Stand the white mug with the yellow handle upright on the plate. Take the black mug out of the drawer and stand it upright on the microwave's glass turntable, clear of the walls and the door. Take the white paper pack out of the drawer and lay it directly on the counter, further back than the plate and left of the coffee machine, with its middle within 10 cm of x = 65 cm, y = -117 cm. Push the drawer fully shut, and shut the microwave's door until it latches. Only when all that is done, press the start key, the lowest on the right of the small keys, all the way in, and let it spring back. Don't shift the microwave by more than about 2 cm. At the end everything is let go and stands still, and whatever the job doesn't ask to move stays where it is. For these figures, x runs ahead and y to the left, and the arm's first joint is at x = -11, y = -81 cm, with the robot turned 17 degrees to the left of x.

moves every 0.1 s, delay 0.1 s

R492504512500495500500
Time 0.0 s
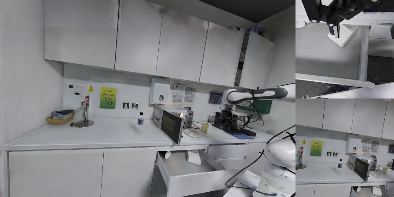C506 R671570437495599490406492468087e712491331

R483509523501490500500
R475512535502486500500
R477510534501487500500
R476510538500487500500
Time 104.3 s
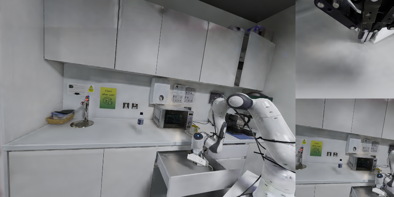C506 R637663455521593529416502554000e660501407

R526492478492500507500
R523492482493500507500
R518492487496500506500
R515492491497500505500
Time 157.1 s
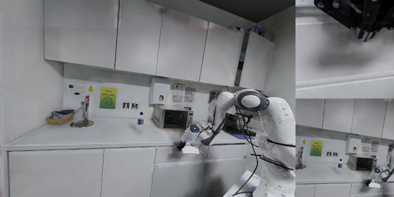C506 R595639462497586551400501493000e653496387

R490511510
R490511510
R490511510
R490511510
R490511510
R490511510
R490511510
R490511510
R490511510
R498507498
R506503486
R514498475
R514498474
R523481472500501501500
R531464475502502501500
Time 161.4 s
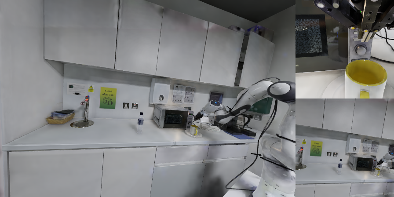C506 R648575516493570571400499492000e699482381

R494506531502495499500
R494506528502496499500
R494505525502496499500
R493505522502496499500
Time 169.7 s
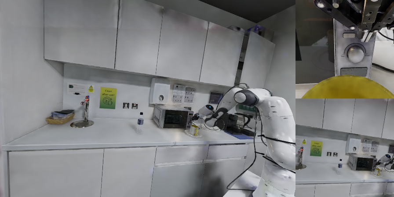C506 R653586542491568573401501487000e678492403

R504498475
R504498475
R504499475
R504499476
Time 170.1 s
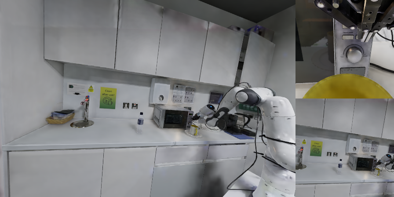C506 R654584539491568573401501488000e678490401

R503501479
R502502482
R502503484
R502503485
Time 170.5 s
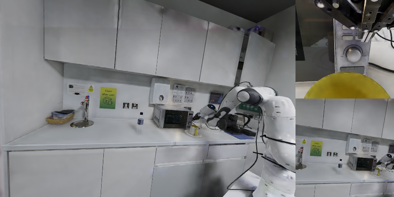C506 R654584538491568573401500488000e678489399

R502503486
R502502487
R502500491
R502500495
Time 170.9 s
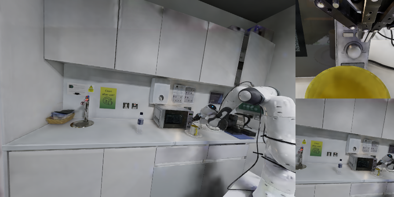C506 R654584534490569572401500486000e680489398

R501500498
hold
R501501502
R501501503
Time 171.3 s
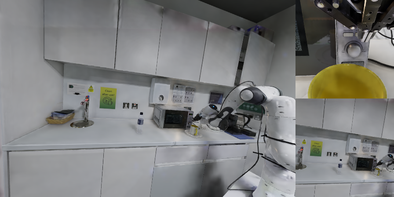C506 R655584533490569572401500486000e680488397

R501501503
R501501503
R500500503
R499500503
R499499503
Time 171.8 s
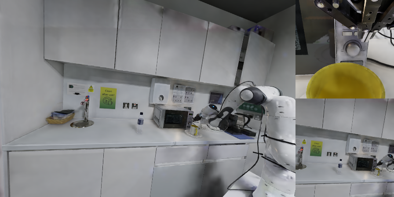C506 R655585533491569572401500487000e681488396

R499499503
R495486489498500500540
R493474476495500499540
R490461463493500499540
R490452453491500500540
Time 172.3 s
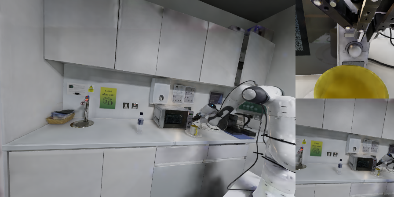C506 R653580532493571570401502488021e685486392

R491451444490499501540
R492455440489498501540
R495472452491498501540
R497488466494498502539
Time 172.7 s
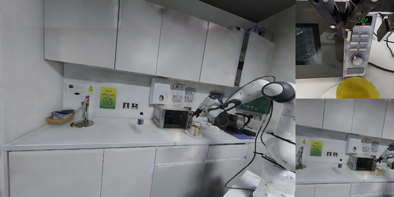C506 R650564520495577564401502489057e695482379

R499502479496498502530
R500510487497498501521
R499511491497498501512
R498509493498498501500
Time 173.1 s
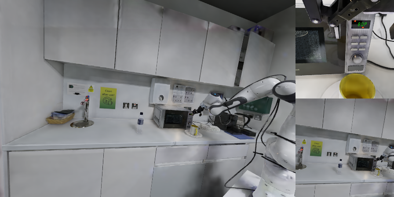C506 R650563515494578562401502488087e699481374

R498505495
R498502497
R498499499
R499498500
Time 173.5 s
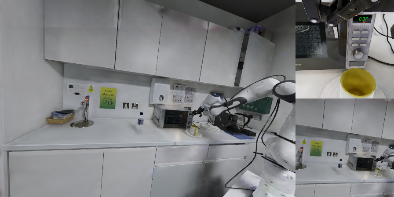C506 R649565514493579561401501487087e699481374

R500498501
hold
hold
hold
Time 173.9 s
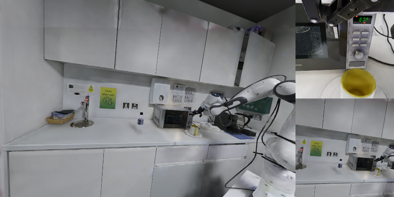C506 R650565514493579561401501487087e700481374

hold
hold
hold
hold
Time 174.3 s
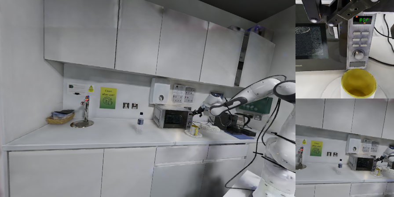C506 R649565514492579561401500487087e700481374

hold
hold
hold
hold
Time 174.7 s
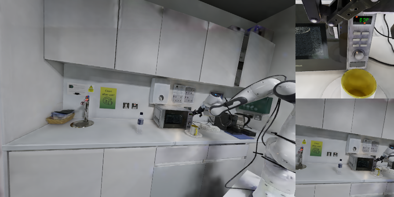C506 R649565514492579561401500487087e700481374

hold
hold
hold
hold
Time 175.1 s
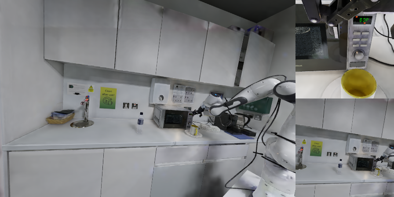C506 R649565514492579561401500487087e700481374

hold
hold
hold
hold
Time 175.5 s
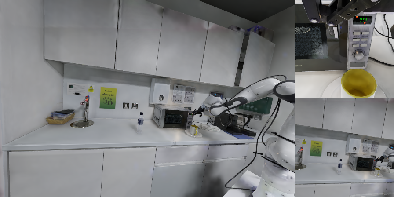C506 R649565514492579561401500487087e700481374

done
